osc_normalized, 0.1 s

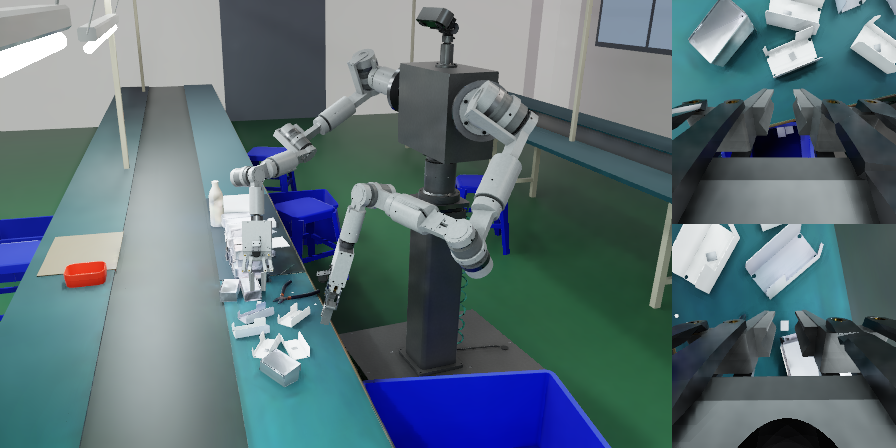R 556 -18 57, 11 34 -93, 95 -30 0, 22. L 451 335 114, 24 -9 -97, -34 -94 0, 22. Camera 924 1745 915, -31 -89 -34, -94 33 0

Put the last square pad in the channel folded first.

[-0.001, 0.002, -0.004, 0.000, 0.000, 0.000, 0.34, 0.000, 0.000, 0.000, 0.000, 0.000, 0.000, 0.35]
